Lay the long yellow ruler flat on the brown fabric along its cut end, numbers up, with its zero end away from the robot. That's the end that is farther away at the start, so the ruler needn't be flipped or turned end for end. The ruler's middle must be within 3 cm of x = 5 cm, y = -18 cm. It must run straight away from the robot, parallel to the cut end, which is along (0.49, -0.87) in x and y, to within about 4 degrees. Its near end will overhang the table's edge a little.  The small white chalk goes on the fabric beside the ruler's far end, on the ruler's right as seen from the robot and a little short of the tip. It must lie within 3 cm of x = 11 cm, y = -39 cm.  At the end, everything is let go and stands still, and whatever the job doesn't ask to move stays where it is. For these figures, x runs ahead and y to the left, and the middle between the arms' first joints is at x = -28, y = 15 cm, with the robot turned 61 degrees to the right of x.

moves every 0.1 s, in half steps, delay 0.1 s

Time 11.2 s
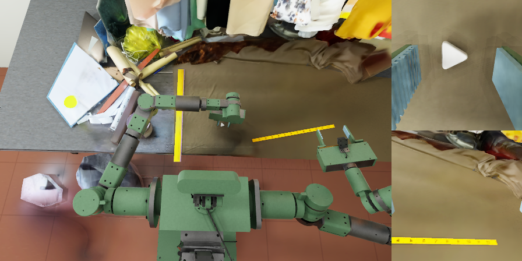C571 R630706324502541591596473510086e697711230 L538776356500600499599500483047e456706351

L498504501
L498504501
L498506501501500502490
L500506500501500502490
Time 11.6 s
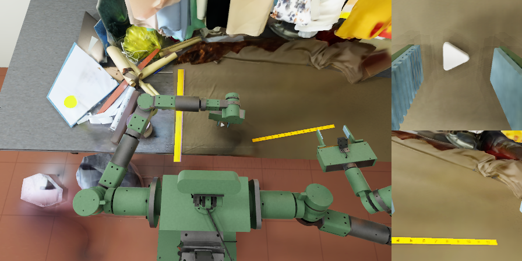C571 R630706324502541591596473510086e697711230 L538777356500600500599500483043e455706351

L500506500
L500504500
L498504501e498490501
L498506501e496490501
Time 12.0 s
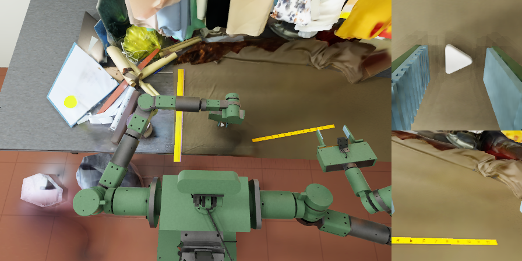C571 R630706324502541591596473510086e697711230 L538778356499600500599501483037e456706351

L501504502
L502504499
L500504500
L500504500
L500506500
L500506500
